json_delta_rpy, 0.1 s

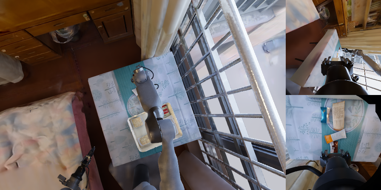R 623 -467 49, 22 -6 -97, 25 97 0, 65. L 416 48 156, 38 -82 -43, 18 -39 90, 46. Camera 413 -333 1361, 7 -6 -100, -62 -79 1

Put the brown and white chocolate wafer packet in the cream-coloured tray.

{"right": {"position": {"x": 1.7, "y": 2.0, "z": -5.4}, "rotation": {"roll": 0.2, "pitch": -0.1, "yaw": 0.5}, "grip": 0.73}}
